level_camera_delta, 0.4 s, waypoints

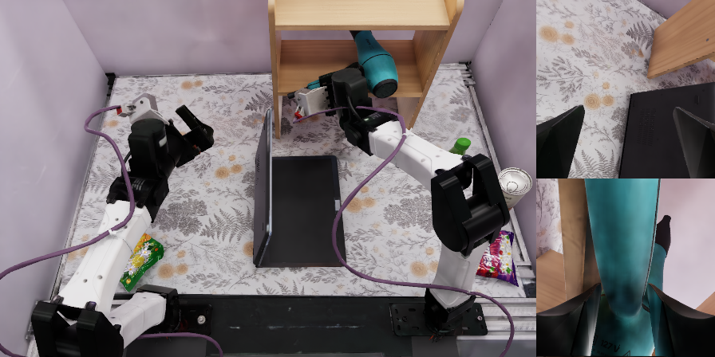R 168 729 695, -4 36 93, -21 -92 34, 47. L -209 726 525, 9 41 91, 85 -51 14, 90. Camera 959, -5 87 49, 100 5 0

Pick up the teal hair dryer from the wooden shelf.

R500497501502504498499 L500500500
